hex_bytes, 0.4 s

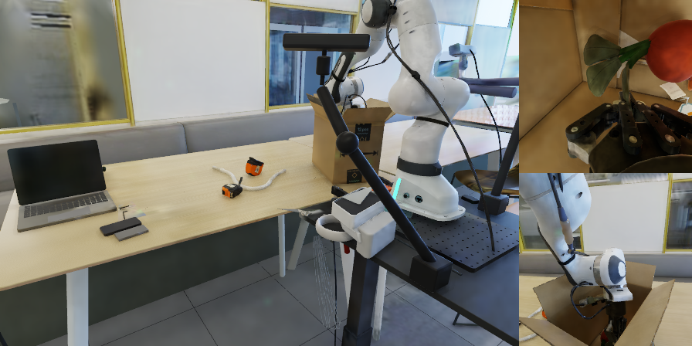R 448 385 1447, 27 91 -30, -12 34 93, 4. Camera 496, 0 33 95, 100 0 0

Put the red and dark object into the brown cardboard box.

81982C89A8068037F8FFC
